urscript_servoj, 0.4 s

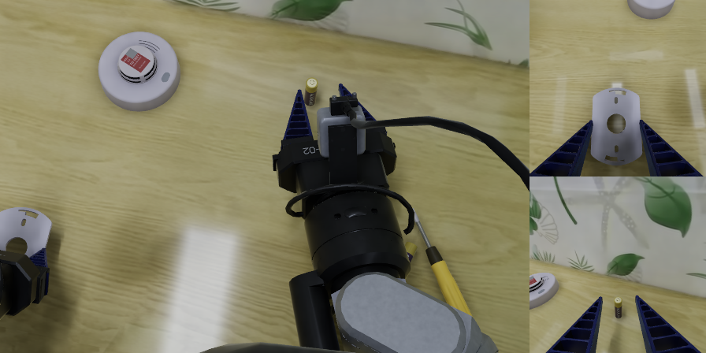R joints -34 -22 64 -83 52 47 7, 503 -11 95, 94 25 -22, 26 -97 0, 44. L joints 19 39 -7 -129 19 59 67, 307 299 55, 59 -4 -81, -7 -100 0, 60. Camera 123 10 885, 33 4 -94, 11 -99 0
servoj([-0.5873, -0.3908, 1.1157, -1.4500, 0.9111, 0.8194, 0.1301]) # right
rq_move(147) # right
servoj([0.3249, 0.6844, -0.1280, -2.2528, 0.3306, 1.0294, 1.1779]) # left
rq_move(107) # left

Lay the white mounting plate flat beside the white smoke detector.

servoj([-0.5891, -0.4208, 1.1008, -1.5175, 0.8120, 0.8459, 0.0558]) # right
rq_move(145) # right
servoj([0.2567, 0.6577, -0.1553, -2.2457, 0.3048, 1.0879, 1.1619]) # left
rq_move(208) # left
